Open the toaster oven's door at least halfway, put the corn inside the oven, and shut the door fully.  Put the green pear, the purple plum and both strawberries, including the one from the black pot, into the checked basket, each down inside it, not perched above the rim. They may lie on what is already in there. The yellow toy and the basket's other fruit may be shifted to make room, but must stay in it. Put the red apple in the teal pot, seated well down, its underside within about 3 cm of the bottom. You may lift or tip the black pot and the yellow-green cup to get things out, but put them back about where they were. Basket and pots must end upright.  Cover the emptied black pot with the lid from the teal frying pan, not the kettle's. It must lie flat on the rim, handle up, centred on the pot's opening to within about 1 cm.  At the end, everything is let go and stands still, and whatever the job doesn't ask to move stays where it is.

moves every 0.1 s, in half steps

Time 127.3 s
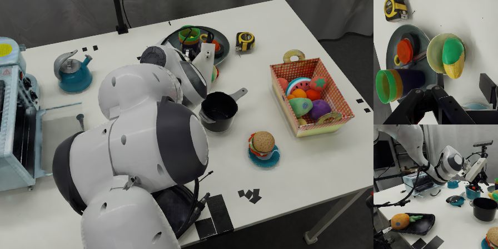C556 R506706440531574559491565424052e481604305

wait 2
R504504506494496500500
R508508512489492502500
R519522524479486505500
R530532533470480506500
R534536541472480507500
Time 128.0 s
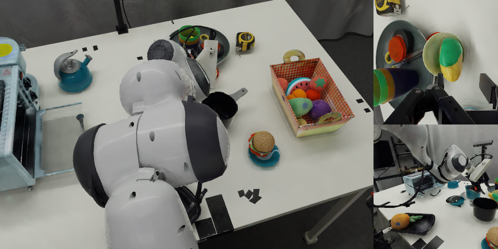C556 R508709443527580554495558418052e489606308

R532540546476482508500
R519548546485488507500
R504556540489492507500
R494550532493494506500
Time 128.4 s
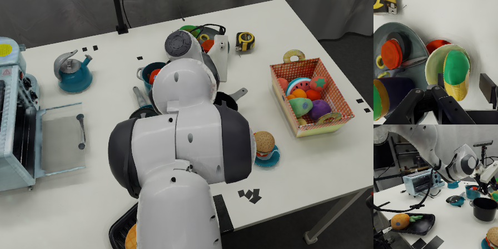C556 R513715448523583551498552415052e498612312

R489544528494496504500
R493532523494496504500
R497524520494498504500
R498520516494498504500
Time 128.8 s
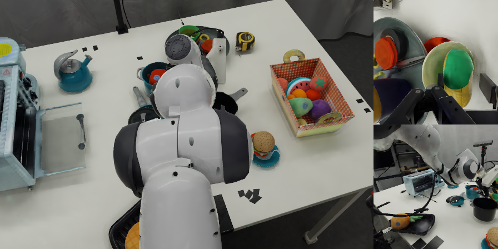C556 R513720451523583551499552415052e498618315

R499518515494498504500
R500518513494498504500
R498518512493498506500
R498516510495498507500
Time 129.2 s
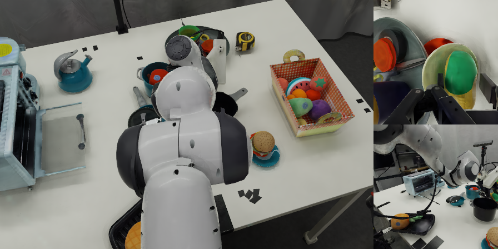C556 R514723453523583550499552415052e499621316

R497512507495496507500
R497508503494496504500
R495504502494498504500
R493502502494498504500
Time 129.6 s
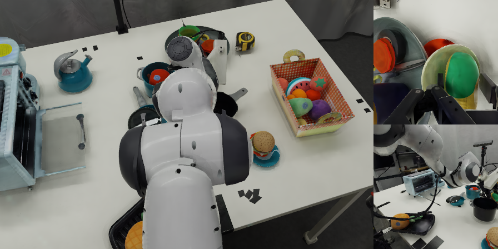C556 R514724454523583551499552415052e499623316

R494500500493498506460
R494502498493498506460
R496500499496498505460
R498500499497498503462
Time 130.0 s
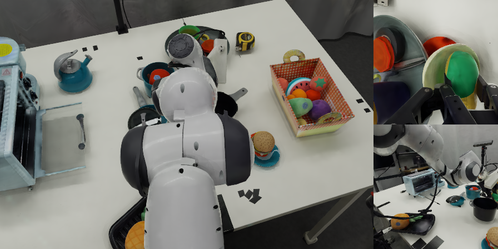C556 R513724454521585549498551414035e500623316

R498500499497498501465
R498500499500498500466
R498500499500498500466
hold
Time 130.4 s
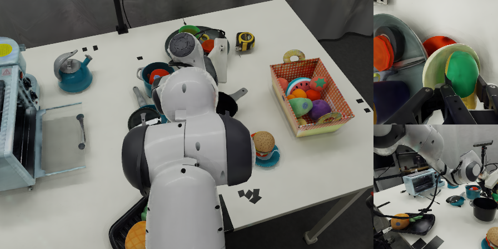C556 R513724454520585549498550413034e500623317

hold
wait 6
R498488489
R495476479
R489454462500502500490
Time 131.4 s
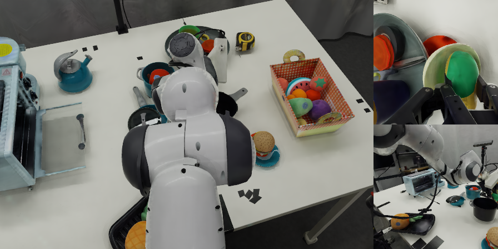C556 R513723453520585549499550413034e500622316

R484434447499502502490
R474418433498510512490
R469408422498520523490
R463410418495532537490
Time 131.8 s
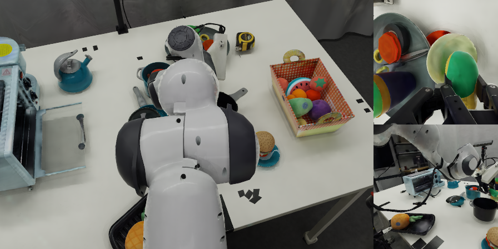C556 R510714449517586549492550414034e500613312

R461414415491540546490
R460424414487546553490
R459432416484550554490
R454442418480552552490
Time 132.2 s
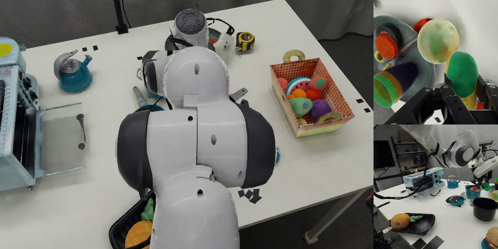C556 R503703442503590543463541417034e503601306

R449452421478552552490
R442462422477552551490
R439470424475552550490
R436478425473552548490
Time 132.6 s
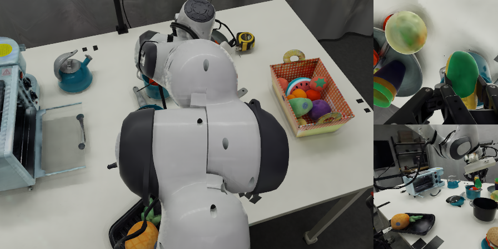C556 R494697435487593536436519426034e505595302

R435484424472554547490
R432490425468554546490
R430494425466554545490
R429494426463552542490
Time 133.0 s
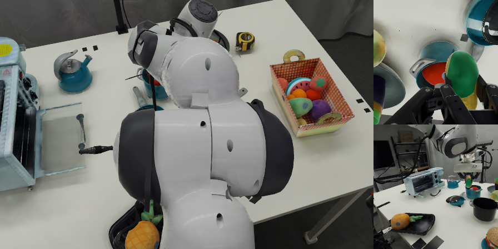C556 R482696427471592528418492443034e505593300

R431496427461552541490
R431494427459552540490
R432494430457552540490
R435494429455550539490
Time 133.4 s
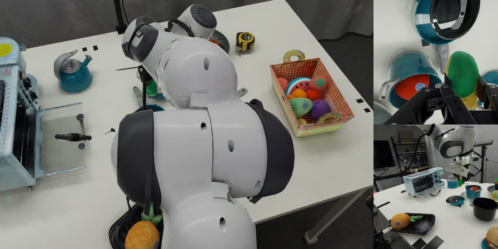C556 R470697420457588520413465467034e505592299

R435494429452550537490
R435494429450548537490
R434494430449548534490
R434494430447546533490
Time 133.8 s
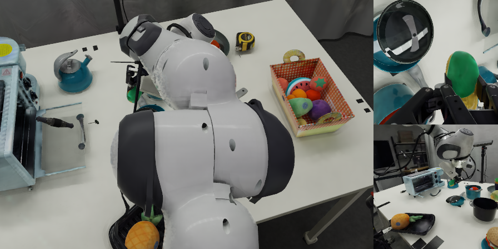C556 R458697413443581513418443496034e505591298

R434494430443544532490
R434494430441542531490
R435496433439542531490
R435498435438540528490
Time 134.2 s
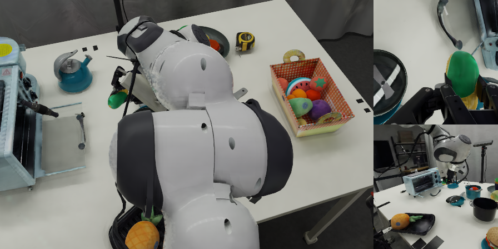C556 R446696406431572505432432527034e504591298

R434500437436540527490
R431502438434538527490
R431504438433536526490
R433506440431532525490
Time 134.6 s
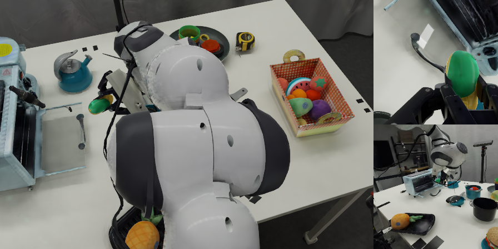C556 R434695398421561499449435556034e504592299

R433508440430532527490
R432508442429530524490
R432508442427528524490
R432506442425524523490
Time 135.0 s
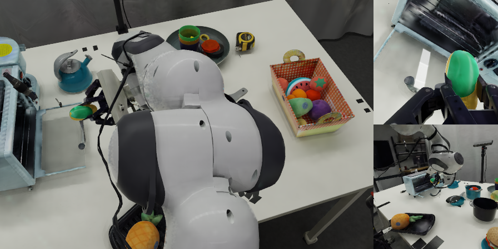C556 R422696391412547493467450580034e503594301

R432504442423522522490
R435506446426518521490
R440506450429516518490
R449508455437512515490
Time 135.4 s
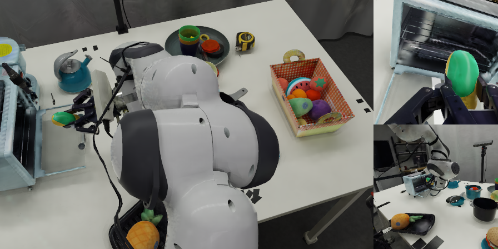C556 R411696384406533488479474594034e503598304

R453506459442510512490
R464506465450506509490
R473506469457504507490
R485506477469502503490
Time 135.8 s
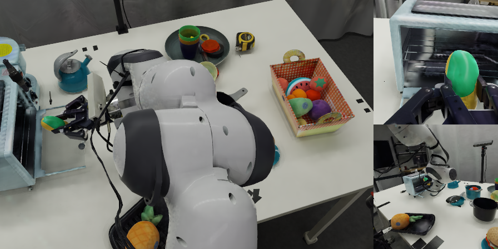C556 R405696380404524486483491598034e503600306

R493506485477502500490
R498504489482500497490
R500502489484500498490
R502502490486500497490
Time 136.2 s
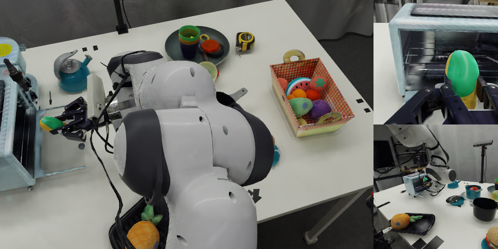C556 R405696380404523486484495599034e503601306

R502504490486500497490
R502504490488500498490
R504506491493498497490
R503506493
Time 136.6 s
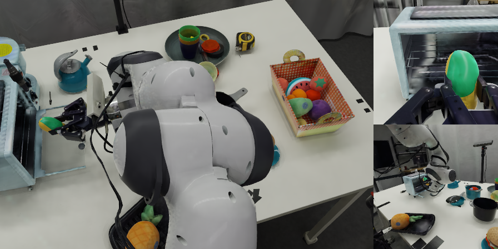C556 R404696379404522485484500599034e503601306

R504506495
R503504497
R503502497
hold
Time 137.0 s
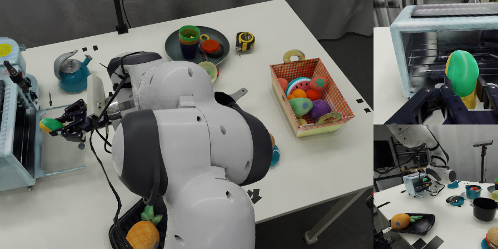C556 R405697379404523484484501599034e502601306

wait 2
R489500496
R474500495
R448502491
R423504488
R411504492
